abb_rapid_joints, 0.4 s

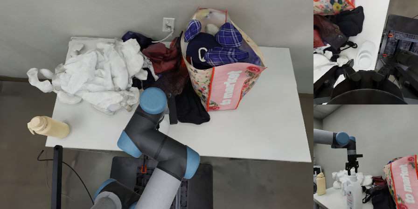R joints -198 -107 113 -96 -90 56, 386 13 298, 0 0 -100, -97 -26 0, 85. Camera 236 -24 1046, 29 5 -96, 18 -98 0
MoveAbsJ [-198.4,-107.4,113.4,-95.8,-90.1,56.5], vmax, fine, tool0;
g_MoveTo 84.7;

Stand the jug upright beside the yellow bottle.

MoveAbsJ [-198.1,-106.7,115.5,-98.6,-90.1,56.7], vmax, fine, tool0;
g_MoveTo 84.9;
